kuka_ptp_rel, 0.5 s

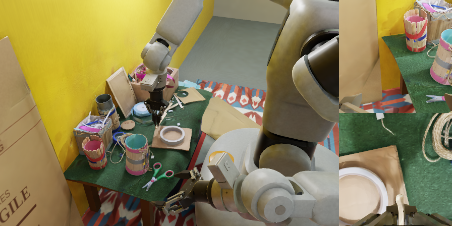R joints 38 80 -112 86 74 -35 -26, 464 -43 50, -1 3 -100, 100 1 -1, 7. L joints 114 -82 -73 -136 -14 33 45, 303 323 171, 80 -22 -56, -27 -96 1, 102. Camera 136 758 789, 26 -74 -62, -95 -33 0

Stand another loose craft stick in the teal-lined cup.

R: PTP_REL {A1 3.24, A2 -9.76, A3 7.36, A4 7.80, A5 6.24, A6 9.34, A7 5.00}
R: GRIP(0.0)
